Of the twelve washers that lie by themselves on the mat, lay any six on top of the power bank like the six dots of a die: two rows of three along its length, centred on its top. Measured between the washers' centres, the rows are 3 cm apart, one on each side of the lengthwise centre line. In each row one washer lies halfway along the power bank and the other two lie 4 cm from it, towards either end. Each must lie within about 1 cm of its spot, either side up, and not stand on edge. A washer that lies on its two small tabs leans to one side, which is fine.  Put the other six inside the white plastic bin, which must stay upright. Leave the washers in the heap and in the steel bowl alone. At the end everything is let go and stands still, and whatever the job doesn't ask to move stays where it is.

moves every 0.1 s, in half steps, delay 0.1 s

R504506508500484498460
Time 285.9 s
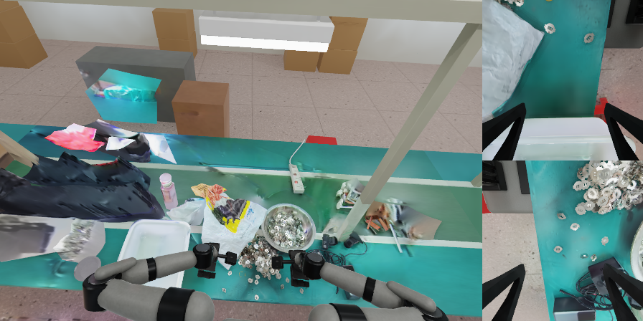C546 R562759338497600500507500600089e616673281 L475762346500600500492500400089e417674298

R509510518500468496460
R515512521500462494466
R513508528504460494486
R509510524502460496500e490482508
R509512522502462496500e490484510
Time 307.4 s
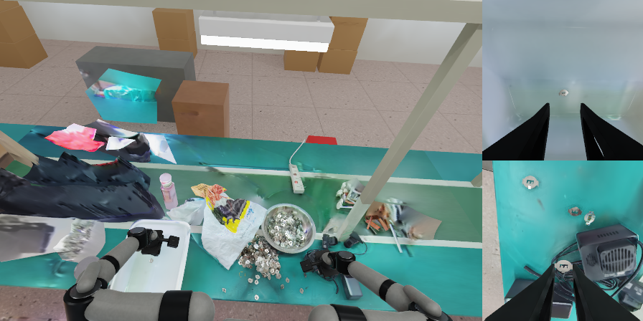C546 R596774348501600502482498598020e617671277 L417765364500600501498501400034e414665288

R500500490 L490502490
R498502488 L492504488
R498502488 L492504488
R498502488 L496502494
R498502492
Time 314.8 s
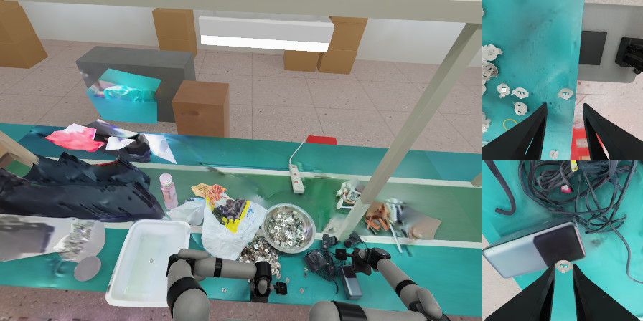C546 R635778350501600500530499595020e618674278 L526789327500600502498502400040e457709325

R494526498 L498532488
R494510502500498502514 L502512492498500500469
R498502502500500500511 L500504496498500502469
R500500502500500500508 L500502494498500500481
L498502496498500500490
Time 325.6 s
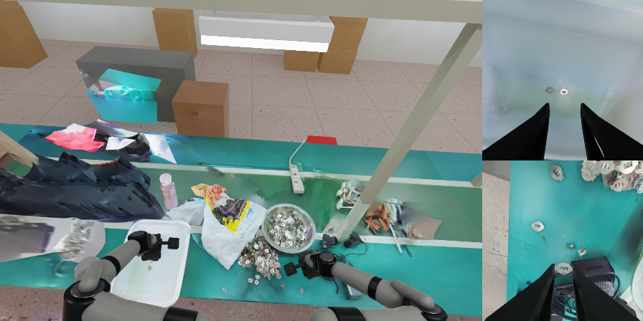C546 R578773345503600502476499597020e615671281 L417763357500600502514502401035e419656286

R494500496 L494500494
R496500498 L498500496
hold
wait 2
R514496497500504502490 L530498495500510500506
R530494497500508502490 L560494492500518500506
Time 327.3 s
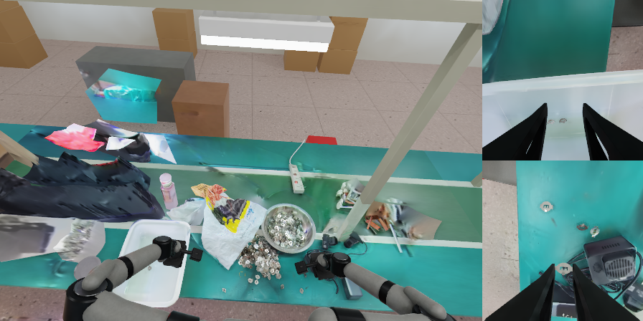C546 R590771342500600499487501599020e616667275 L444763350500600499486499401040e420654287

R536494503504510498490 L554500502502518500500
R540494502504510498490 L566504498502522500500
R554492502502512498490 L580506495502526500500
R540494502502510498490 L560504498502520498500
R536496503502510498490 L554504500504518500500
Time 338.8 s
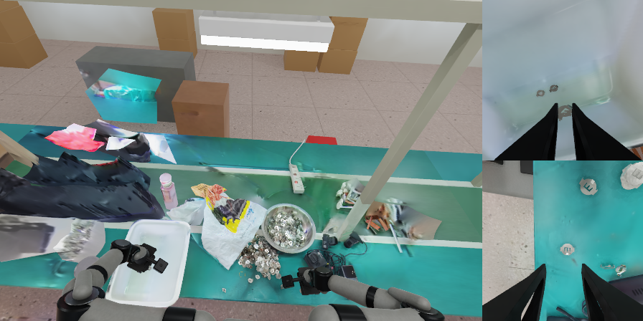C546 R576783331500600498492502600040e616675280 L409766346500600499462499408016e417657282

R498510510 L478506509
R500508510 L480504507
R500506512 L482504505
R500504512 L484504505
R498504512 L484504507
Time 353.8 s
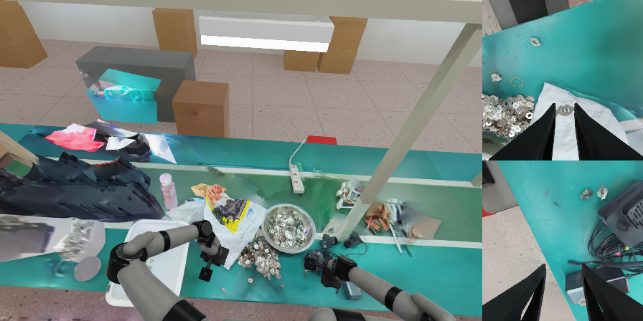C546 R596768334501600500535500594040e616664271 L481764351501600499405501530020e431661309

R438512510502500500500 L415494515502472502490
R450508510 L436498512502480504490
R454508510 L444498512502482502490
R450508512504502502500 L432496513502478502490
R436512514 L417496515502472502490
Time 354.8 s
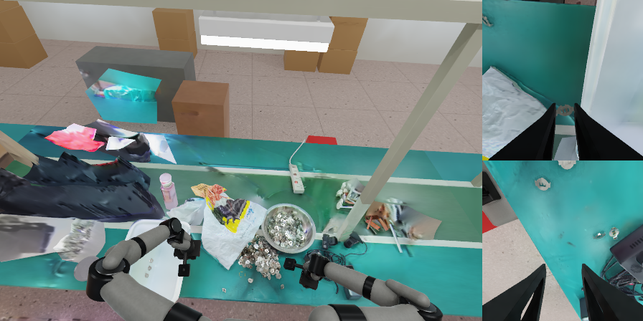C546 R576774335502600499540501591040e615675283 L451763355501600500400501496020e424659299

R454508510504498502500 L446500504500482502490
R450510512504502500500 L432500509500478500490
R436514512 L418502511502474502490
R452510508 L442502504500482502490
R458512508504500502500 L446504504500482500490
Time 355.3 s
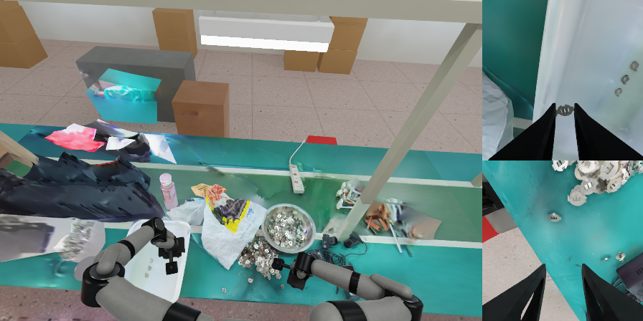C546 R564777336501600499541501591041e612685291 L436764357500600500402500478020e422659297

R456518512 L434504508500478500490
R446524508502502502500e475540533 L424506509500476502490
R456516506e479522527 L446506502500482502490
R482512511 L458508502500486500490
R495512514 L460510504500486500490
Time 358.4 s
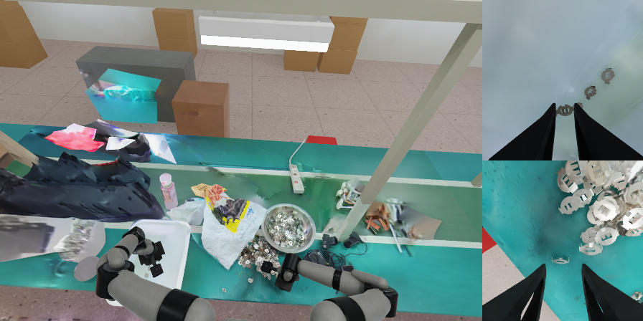C546 R555791338501600500543500590041e606695298 L411786359500600500413500450020e422674304

R500520498 L504528498
R500512498500500500468 L498510504502500500516
R500508498500500500468 L496502506502500500516
R500504498500500500482 L498500500500500500513
R500502498500500498490
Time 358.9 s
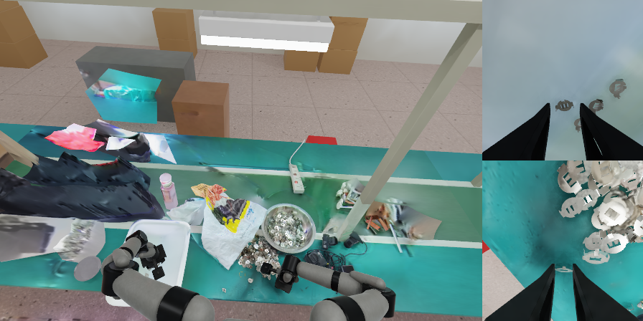C546 R555793338500600500543500590020e606697299 L411791359501600500413500450034e423678307

R500502498500500498490
R500502498500500500490
R502502498
R504474498 L500464500
R502446498 L500428500
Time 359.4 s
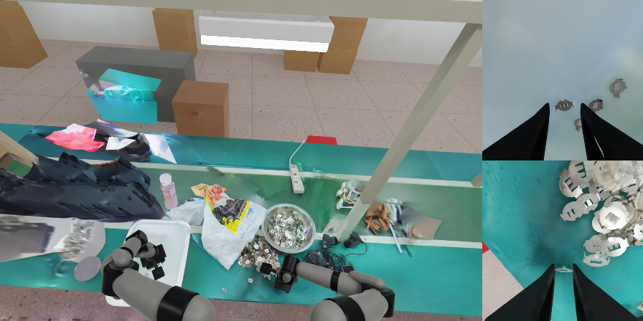C546 R554793338500600500542500591020e606696298 L411791359500600500413500451035e423677306

R524426505 L518398503
R553424516 L530396499
R581424519 L556402490
R589426517 L566402492
R559452514 L538438497
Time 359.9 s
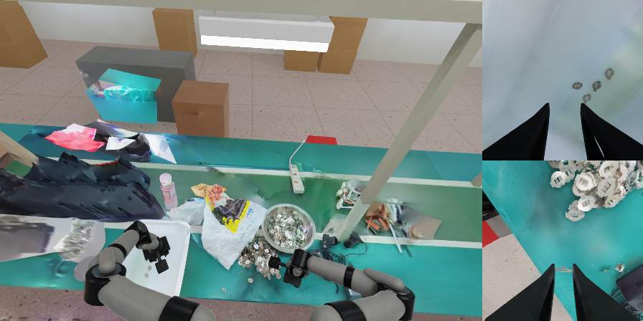C546 R564778339500600499542501591020e610683294 L421769358501600499413500451035e421664298

R524478509 L504474504
R494498498 L490502496
R492500498 L492502494
R492500498 L492502496
R492500498 L494502496
R494500498 L494502498
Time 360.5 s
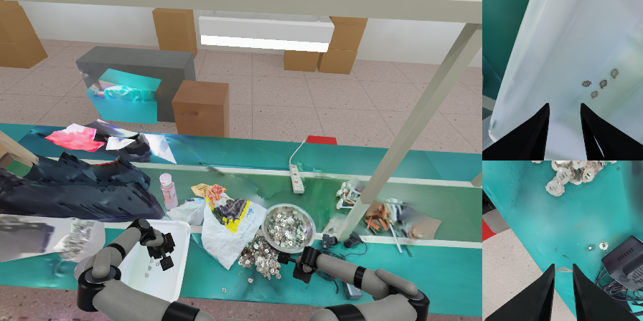C546 R571773341502600500543499590020e612675290 L426763359502600500413502452035e421659294

L496500498
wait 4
R516498503 L530498495500498500506
R534498507 L560496490500498500506
R548496508500498498490 L582492489502500498500
R563490514 L580492495502498498500
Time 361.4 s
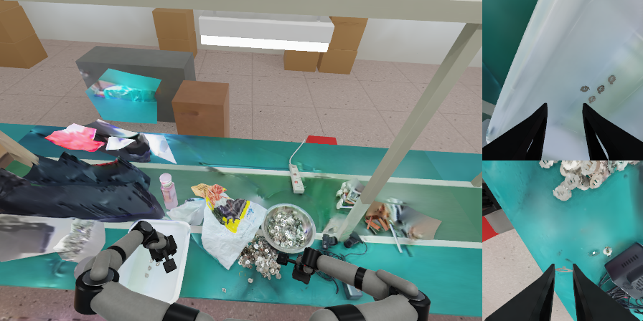C546 R571774340499600499540501591020e612675289 L430764356499600500414499449040e421658293

R556488512502500498490 L578496493
R554488512 L578498491
R558490510500500496490 L580500491502500498500
R558490510 L584500493502500498500
R554488510500498498490 L582502489
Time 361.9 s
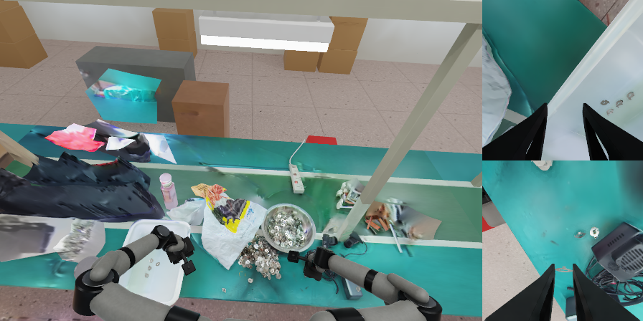C546 R582772343499600500538501592020e613670284 L447763354499600501416500446040e421657292

R554490510 L582504489500500500500
R558490510 L584504489
R556490510502500496490 L584506487500500498500
R556488512 L584506487
R554488510502498498490 L583508485498500498500
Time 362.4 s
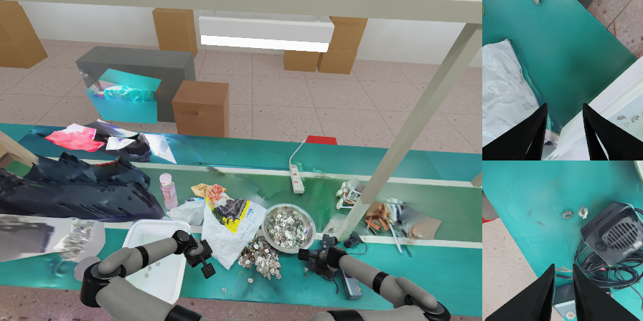C546 R593771345500600500536501593020e614667281 L465765352499600502417500444040e424658297

R556490510 L583510485
R558490510 L583514483498500498500
R557490514500500498490 L583514483
R554492512 L583514483
R556492510502500498490 L583516481498500498500
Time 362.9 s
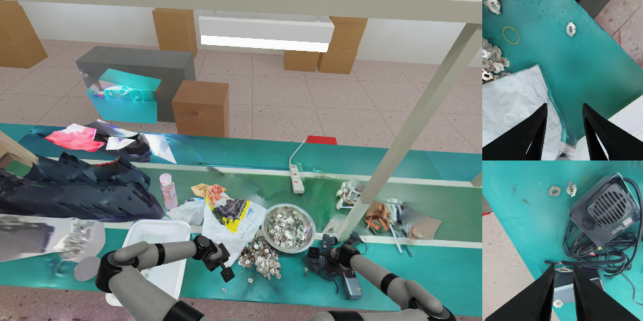C546 R604770347499600499533501594020e614666278 L483768349499600502418500442040e428662305

R556494510502498498490 L585516483e524538543
R556498506 L585516483e526540541
R554500508 L581522479498500496500
R552502508500500498490 L579524483
R554504506 L581522481
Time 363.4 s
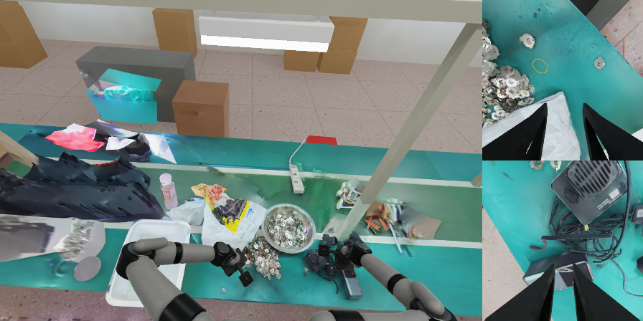C546 R615769350500600500531500595020e615666278 L500773346499600501420500440040e435670315

R546510506500498498490 L577524485500502498500
R540512506 L564526490
R534512505 L552524490500500498500
R526510505 L546518492
R520506505500498500490 L538514497
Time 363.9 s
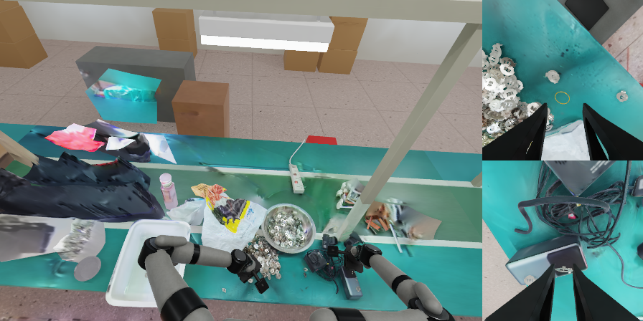C546 R625772350501600500531500595020e615668279 L515779343500600500420500440040e443679323

R514508503 L524514499
R510508504 L512516500
R504508504 L506516502
R504506506 L510512502
R508504506 L512508502
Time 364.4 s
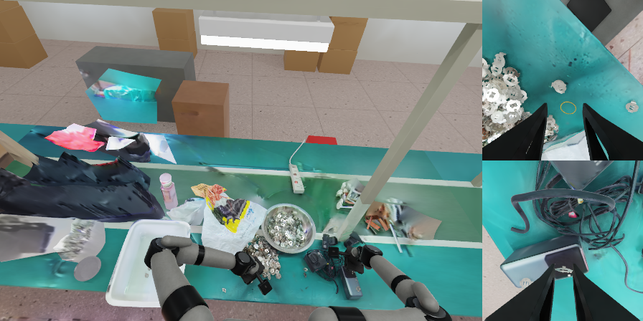C546 R626775350500600499529501596020e616670280 L518783342500600500420499439040e446683325

R510504506 L510508502
R508504506 L508510502
R506502508 L508510502
R506500508 L510506500
R508498508 L510502498
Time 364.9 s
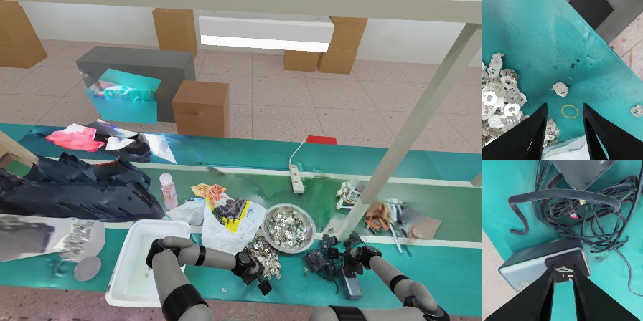C546 R626777350500600499529502596020e616671281 L518786343500600500421500439040e447684325

R510496508 L510500498
R508494508 L510500500
R508494506 L510500500
R506496504 L508500500
R506496504 L506500500
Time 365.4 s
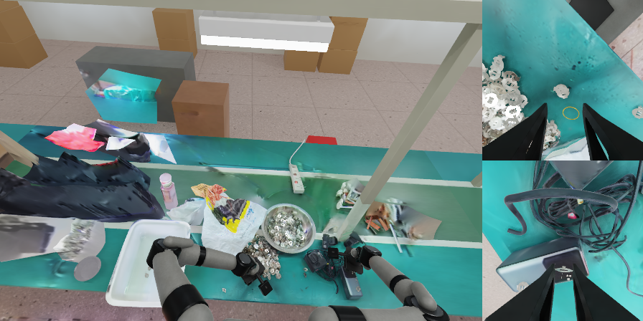C546 R626777351500600499529501596020e615671281 L519786343500600500420500440040e447685325

R506498502
hold
hold
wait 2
R502514498 L500524500
R502530498 L500548500
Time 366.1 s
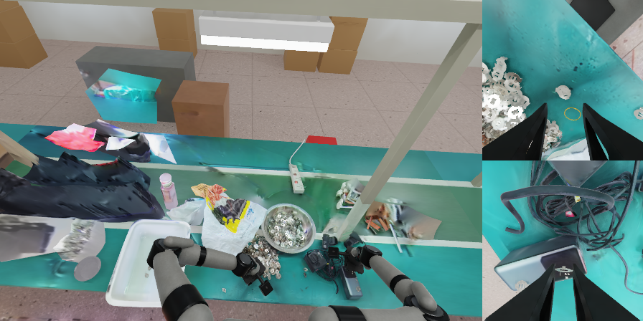C546 R627777351501600500530500595020e615671281 L519786343501600501420501440040e447686325

R500532496 L498546494
R492524498 L502528492
R494510502500500500514 L506508498500500498470
R498502504500500500511 L502502502500498500470
R498502502500500500508 L502500498498500500481
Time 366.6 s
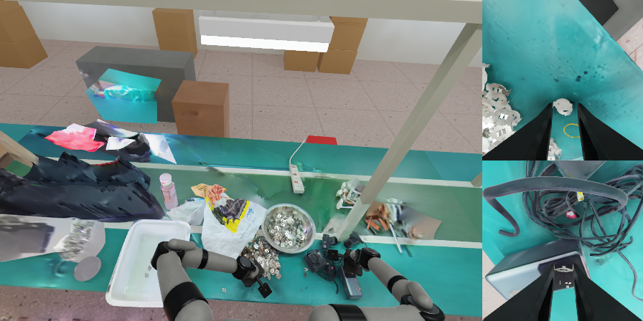C546 R628781351501600500530500595025e615674282 L519794343501600501421501439024e449690326

L500500498498500500490
L500500500500500500490
L500500500500500500490
R496476500 L500462500
R498450500 L500426498
R476432497 L480404505
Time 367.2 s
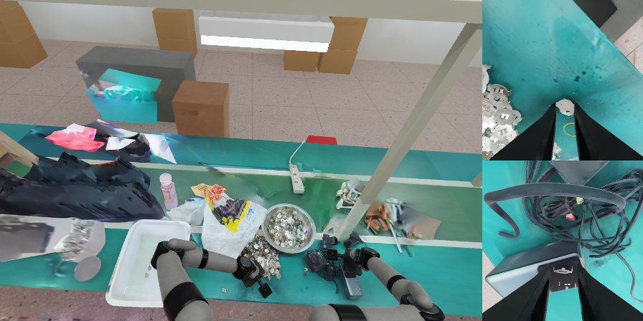C546 R626780351500600500529500596029e615673282 L519791342501600500420500440020e448688325

R466428491 L451406520
R435434484 L423410519
R423436485 L419406515
R454458490 L448442512
R490484494 L478478509
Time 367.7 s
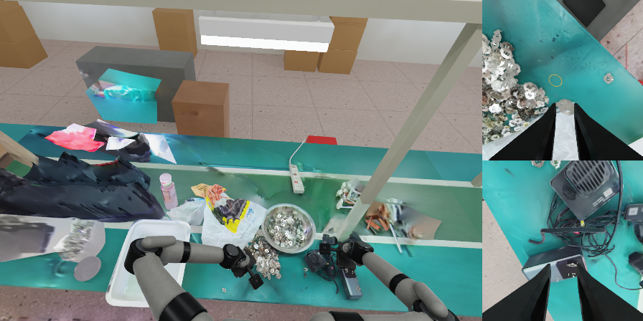C546 R613764351501600501528498596029e615664276 L507769345500600501420501440020e437670318

R508500490 L502498494
R504504488 L502500494
R502502488 L502500494
R502504488 L502500496
R502502492 L502500496
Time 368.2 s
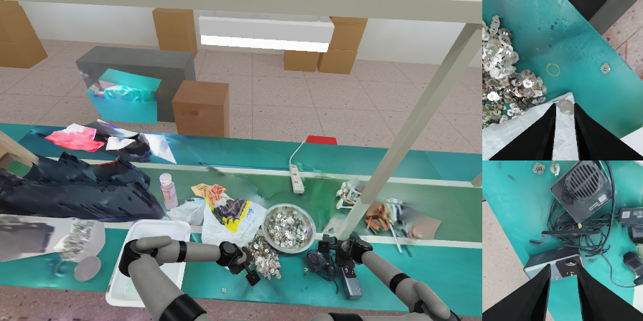C546 R613762351501600502528498596029e614662276 L505767346500600502421501439020e435668315

L502500496
hold
hold
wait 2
R490504500500492498511 L472496507500494500490
R478510503498486496511 L443494516500486500490
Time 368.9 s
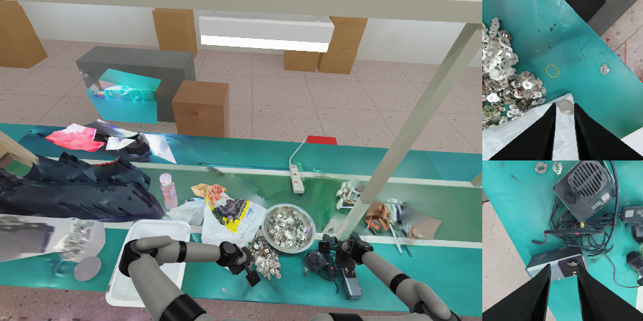C546 R613763350501600501529499596032e614663276 L505767345500600501420501439020e435668315

R472512507498480494507 L421492527500482500490
R474506511500484496500 L443492524502486500490
R470506511500484496500 L445494524504486502490
R472508511500480494500 L433494529504484502490
R466510511500478492500 L417492533504482500490
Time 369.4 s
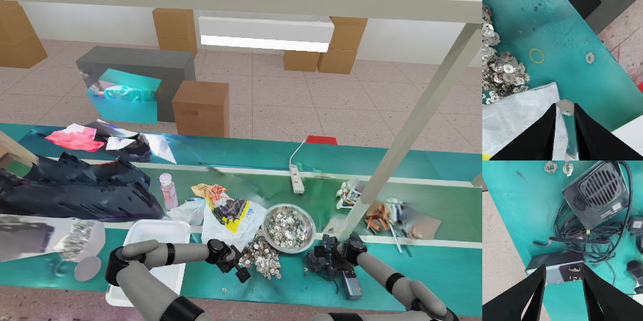C546 R610766349505600498519501598040e614664277 L493766347501600499426500432020e429665309

R474504511502484496500 L437494528504486500490
R472504513502484496500 L443494524502486502490
R474506513502480494500 L435492526502484500490
R464510513502478494500 L423490531504482500490
R472506511502484496500 L435492528504486502490
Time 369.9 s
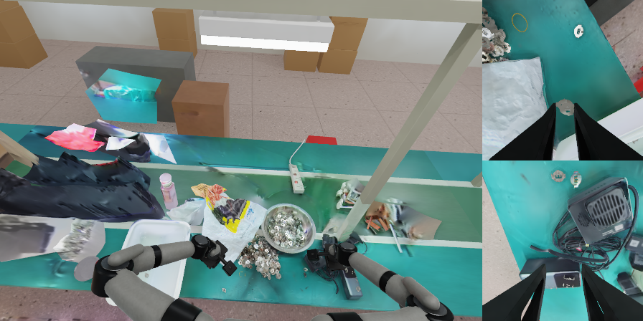C546 R604768350510599499506501600040e613665280 L478765351501600499435499424020e425662302

R474504511502484496500 L443492524504488502490
R474506513502480494500 L435492526502484500490
R466510513502478494500 L419492531502482500490
R470506511502484496500 L435494526504486502490
R472506511504484496500 L443498518502486502490
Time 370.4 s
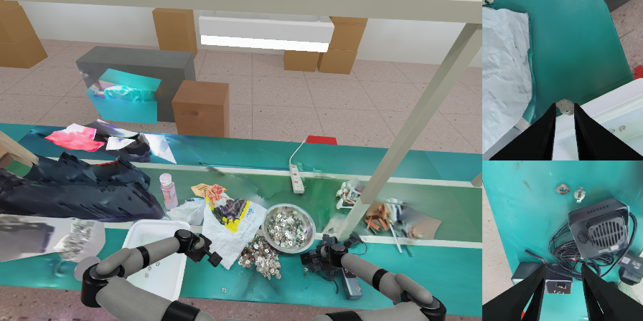C546 R599771351515599500493501600040e612666283 L462764357500600500444500417020e422660296

R472508513504480494500 L435498520502484500490
R466510513504476494500 L419496527502482500490
R472504513504482496500 L435498518502486502490
R474504513504484496500 L443500516502488502490
R473508515504482494500 L437500518502486500490
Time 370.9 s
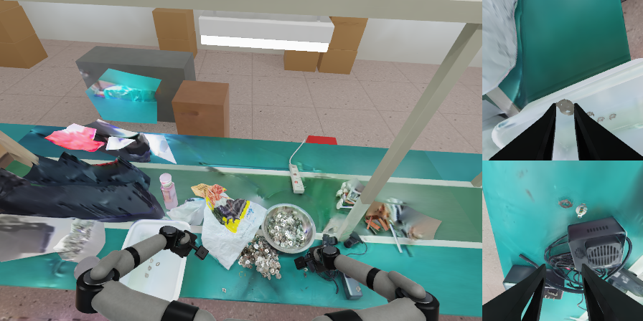C546 R595774351519598502481502598040e611668286 L448764361500600499453499412020e420660294

R464512513504478494500 L419498527502480500490
R470508513504482496500 L435498518502484502490
R474508513504484496500 L442500514502488502490
R473510515504480496500 L435500516502486500490
R468514513504478496500 L417500525502482500490
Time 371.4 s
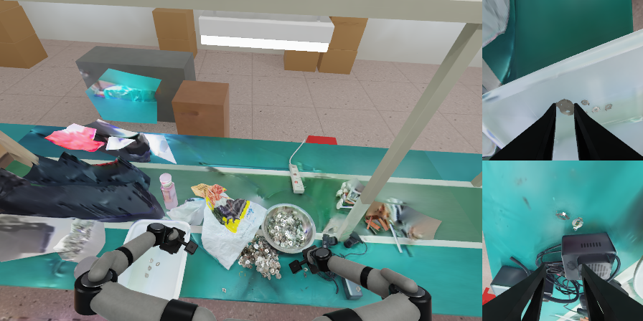C546 R589777353523597506468502595040e610670289 L435764365500600500462500408020e419661293

R476508513506484498500 L437500516502486502490
R476512513506484496500 L442504512500488502490
R476516513506480496500 L437506516500486500490
R470518513504478496500 L421506521500482502490
R480512513504484496500 L444506512500488502490
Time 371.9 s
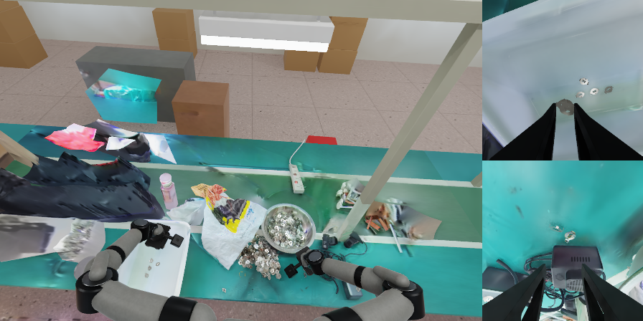C546 R585780354526596512455501590040e608672293 L418764369500600501474501403020e419663295

R486514509504490500500 L462512509
R494518508 L464512511
R500518508 L462512511
R496514510 L466510507
R490510512 L474508509
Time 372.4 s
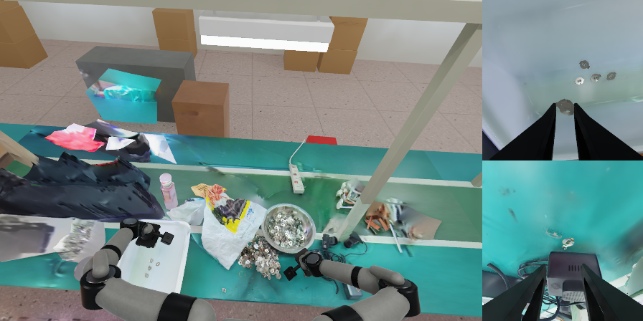C546 R585784354527595513452501588040e608674294 L409766371501600500478500402020e419667297

R492508510 L480506509
R492506510 L480506507
R492504512 L482504507
R490504512 L482504507
R490502512 L484502507
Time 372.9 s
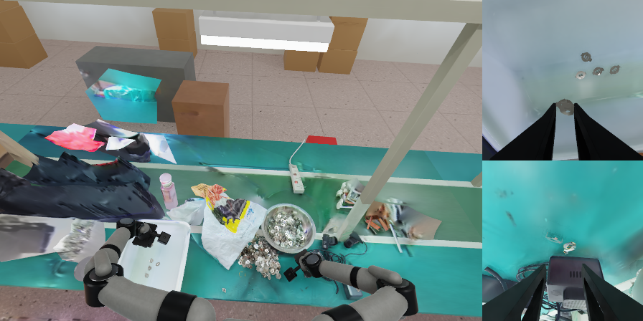C546 R585786354527595513452502588040e607675295 L405768372501600500478500402020e419669299

R492502512 L482502505
R493500514 L486502505
R491500514 L490502504
R488498512 L494500504
R490498512 L494498504
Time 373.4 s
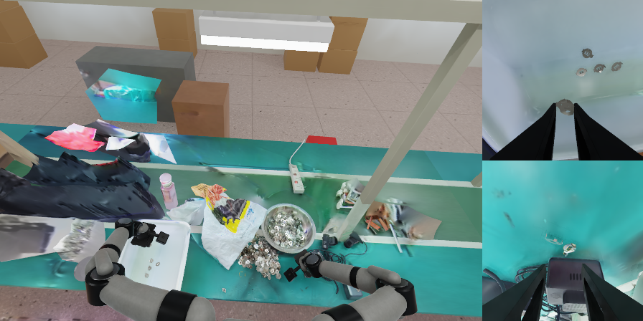C546 R585787354527595513452502588040e607676295 L404769373501600500478500402020e419670300

R490496512 L492498504
R490496512 L492498504
R492498508 L494498502
R496498504
hold
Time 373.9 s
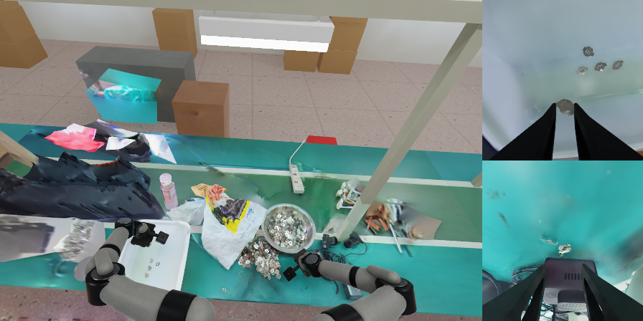C546 R584787356526595514451500587040e607676296 L403769373500600500478500402020e419670300

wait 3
R500508502 L500528500
R500516502 L500560500
R500520498 L504576496
R502522498 L510580494
R506524502 L508574500
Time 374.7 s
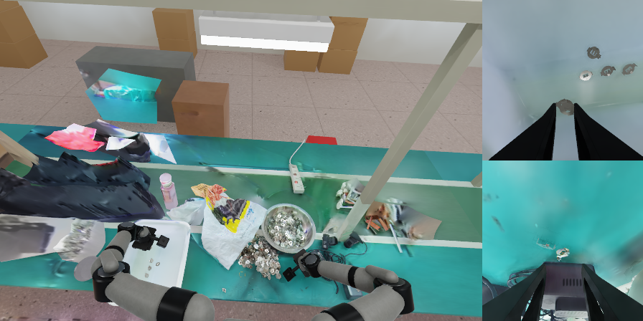C546 R584789356526595515450500587040e607678297 L402779373499600501478501402020e420676303

R506524502 L506568500
R502522500 L508550496
R502520500 L508532496
R502512500498500500469 L504512502500500500517
R500506498498502500469 L502502504500500500517
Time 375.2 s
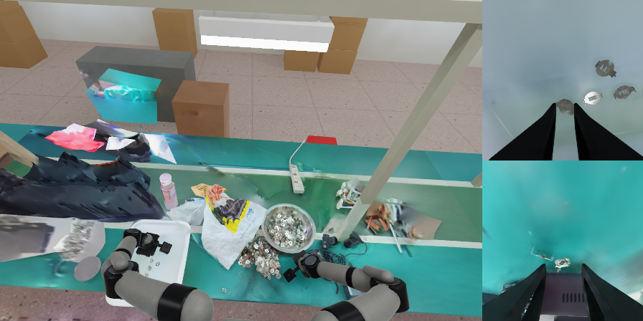C546 R586794357526595515450500587034e606681298 L403791373500600500478500402021e422684307

R498502498500502500481 L500498502500500500513
R500502498500502500495
R502504494498500500495
R502502496498500498495
R502502496498502498504
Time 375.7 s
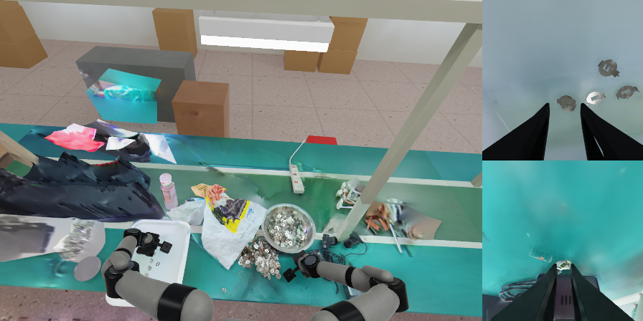C546 R585794357526595515450500587015e606681298 L403791373500600500478500402035e422684307

R492472494 L502464500
R488444488 L502426500
R491426484 L518398501
R515422485 L524394497
R557428470 L550400488
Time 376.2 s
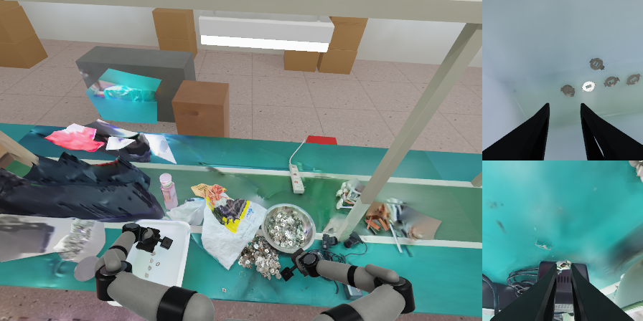C546 R581784356525596515449499586015e607675295 L406778373500600500477500403035e420675303

R581428465 L561402484
R565454478 L536438491
R528482491 L504472500
R496500496 L490500494
R492504494 L490504492
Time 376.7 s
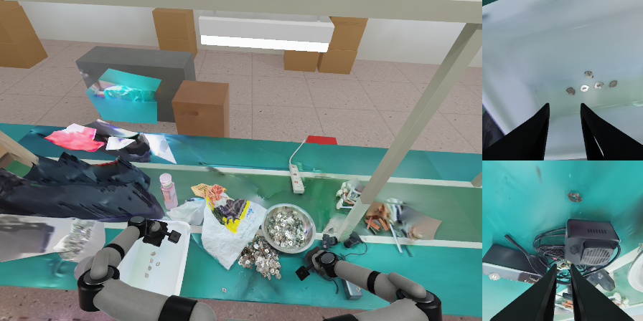C546 R595772352528595515451500587015e610664284 L417762372500600502475502403035e419664296

R494504494 L492504492
R496504494 L492504492
R496502494 L494502494
R498502496
hold
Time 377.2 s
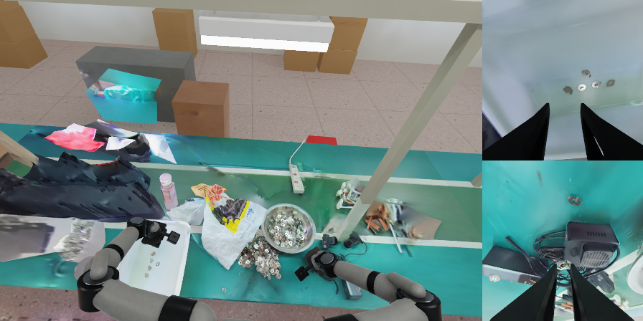C546 R594773351527595515451501587015e610664285 L416763371500600501476501403035e419663295

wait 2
R510496498500504502500 L520498489500516500506
R518490495498510504500 L541494478500532500506
R524486497498514506500 L555492476500542498500
R530482499500516504500 L564486486504542498500
R532484499500514504500 L557488482504540500500
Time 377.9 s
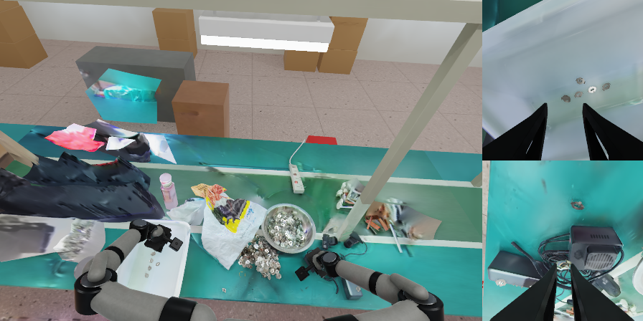C546 R594772349523597511455501589015e611664283 L422763366500600499459499409040e418662293

R534488497500514504500 L557492478502542498500
R536488499500516502500 L557494480502542498500
R534488497500516502500 L559494478502542498500
R534488499500514504500 L561496476502542498500
R536490497500514504500 L557496478502542498500
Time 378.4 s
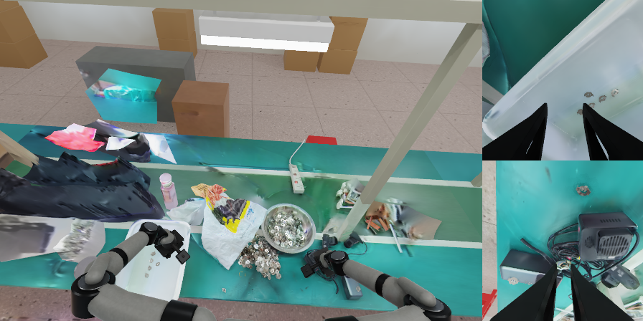C546 R600770348520598507466500594015e612662280 L435763360500600499430499428040e419660291

R536490497500516504500 L559496478502542498500
R532494495498516504500 L561498478502542498500
R534494497500516504500 L563500478502542498500
R534494495500514504500 L563502478502542498500
R534496493500514504500 L567502475500544498500
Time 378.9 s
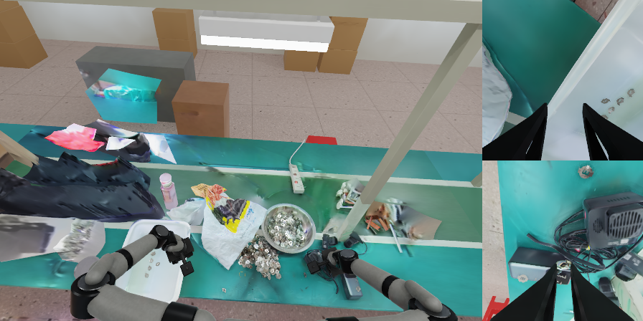C546 R606769347517599504477500597015e613661277 L447763353499600500411499455040e419659291

R534496495500516504500 L567504475500544498500
R534496495500516504500 L565504476502544498500
R536496495500514504500 L565506474500544496500
R536498495500514504500 L563508474500544498500
R534498495500516504500 L563510476500544498500
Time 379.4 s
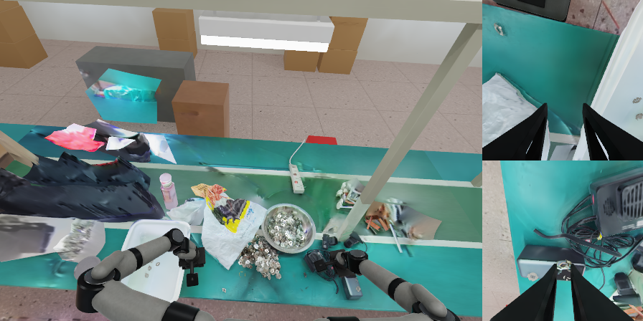C546 R613769344512599501489501599015e613661275 L460765347499600501401499488040e421660294

R532498495500516504500 L565512470498544498500
R532498495502514504500 L563514472500544498500
R534500495502514504500 L563518470498544496500
R536502495502514506500 L561520468498544496500
R534502497502514504500 L559524470498544498500
